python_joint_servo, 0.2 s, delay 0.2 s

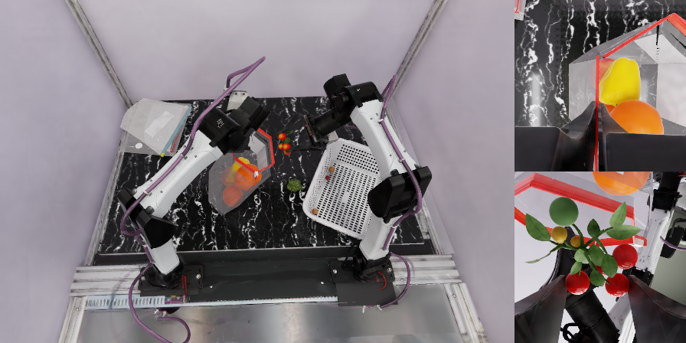R joints 15 106 115 -87 -49 85, 302 -65 312, -7 76 -65, -91 -31 -27, 54. L joints -47 100 116 -76 -35 -36, 317 93 290, 69 11 -71, 4 -99 -12, 1. Camera -176 37 954, 51 -2 -86, -3 -100 0
right.servo_j([0.266, 1.848, 2.000, -1.517, -0.852, 1.485])
right.gripper.move(0.054)
left.servo_j([-0.815, 1.749, 2.022, -1.335, -0.618, -0.635])
left.gripper.move(0.001)

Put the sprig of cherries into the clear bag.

right.servo_j([0.303, 1.845, 1.992, -1.349, -0.959, 1.673])
right.gripper.move(0.013)
left.gripper.move(0.000)
